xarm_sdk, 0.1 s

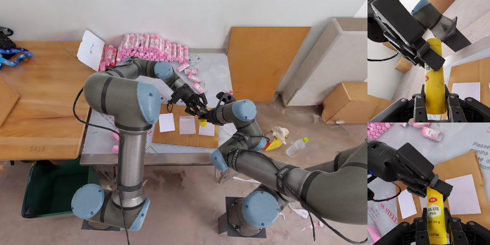R 404 -110 133, 38 38 -84, -17 -87 -47, 30. L 442 -123 109, -64 -71 -30, -28 58 -77, 29. Camera -140 -20 1037, 50 0 -87, 4 -100 2
right.set_servo_cartesian([404.1, -110.5, 133.2, -150.9, -15.4, -19.5])
right.set_gripper_position(288)
left.set_servo_cartesian([442.0, -123.5, 108.7, -111.3, -34.4, 150.3])
left.set_gripper_position(281)

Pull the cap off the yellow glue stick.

right.set_servo_cartesian([404.4, -110.3, 133.5, -151.0, -15.5, -19.5])
right.set_gripper_position(1)
left.set_servo_cartesian([444.2, -123.6, 107.8, -111.3, -34.4, 150.3])
left.set_gripper_position(2)
